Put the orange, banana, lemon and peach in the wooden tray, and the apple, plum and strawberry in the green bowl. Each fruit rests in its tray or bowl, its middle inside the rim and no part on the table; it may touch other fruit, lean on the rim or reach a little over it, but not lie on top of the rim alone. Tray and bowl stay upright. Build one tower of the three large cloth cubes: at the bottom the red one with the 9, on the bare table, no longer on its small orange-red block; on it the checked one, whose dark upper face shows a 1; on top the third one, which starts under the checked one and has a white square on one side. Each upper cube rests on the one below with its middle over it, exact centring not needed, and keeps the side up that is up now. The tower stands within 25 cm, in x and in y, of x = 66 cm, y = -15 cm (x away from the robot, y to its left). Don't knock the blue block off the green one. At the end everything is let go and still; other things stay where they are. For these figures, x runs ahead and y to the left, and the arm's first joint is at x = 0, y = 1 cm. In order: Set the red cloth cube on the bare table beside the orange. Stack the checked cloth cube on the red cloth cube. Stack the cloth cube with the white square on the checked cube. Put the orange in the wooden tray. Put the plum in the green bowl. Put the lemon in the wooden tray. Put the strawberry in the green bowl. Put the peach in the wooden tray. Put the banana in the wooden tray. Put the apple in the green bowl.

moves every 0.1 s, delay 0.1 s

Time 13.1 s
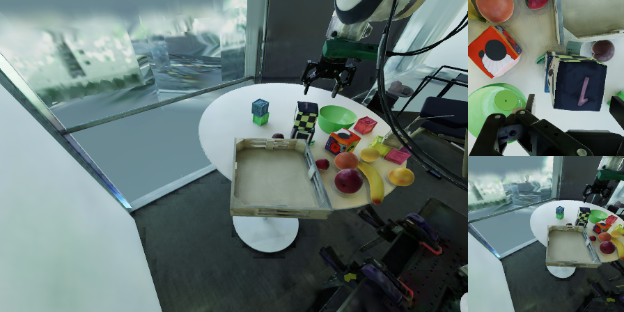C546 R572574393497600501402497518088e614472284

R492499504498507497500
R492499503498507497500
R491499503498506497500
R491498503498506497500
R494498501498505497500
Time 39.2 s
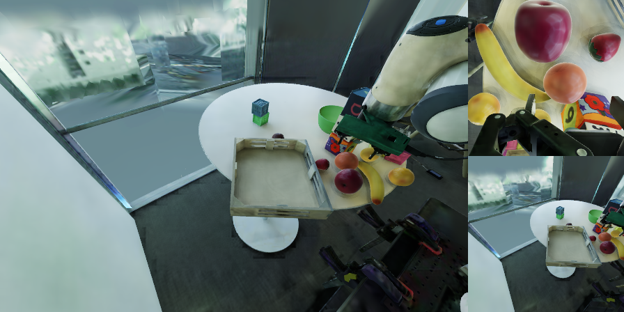C546 R597599351516597518428500569088e626461261

R506531509
R505537510
R505542511
R504544513
R503540514
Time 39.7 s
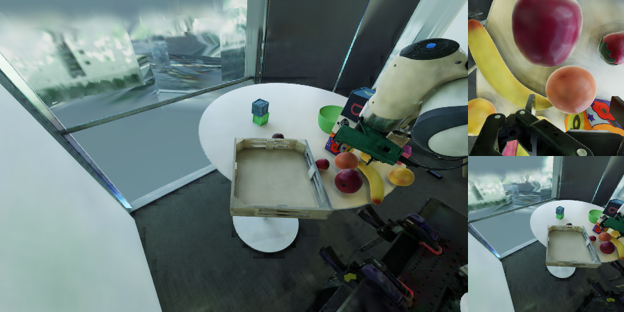C546 R600609352517597519428499569088e626463269

R503537515
R501528514
R500521512
R499513511
R499509509
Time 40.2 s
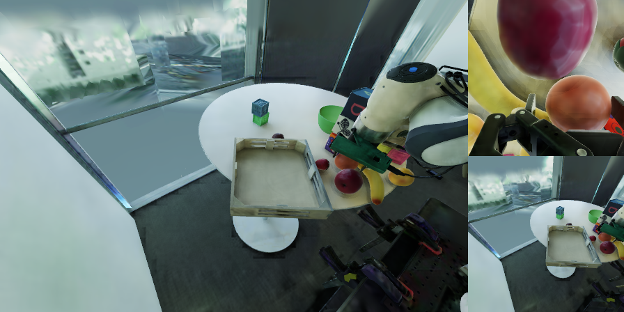C546 R601618353516597517428499569088e625467278

R499506508500500499460
R499506507500500499460
R499504507500500499460
R499504507500500499468
R499503505500500499475
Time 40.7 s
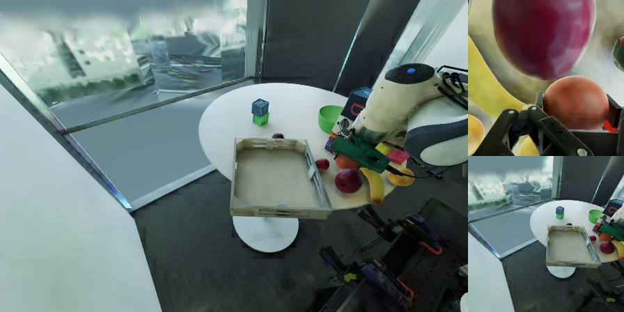C546 R601618354516597518428499569069e625467279

R500502504499500499475
R500497501499500499475
R501492497
R501478493
R501465488
R502468488
R504476489
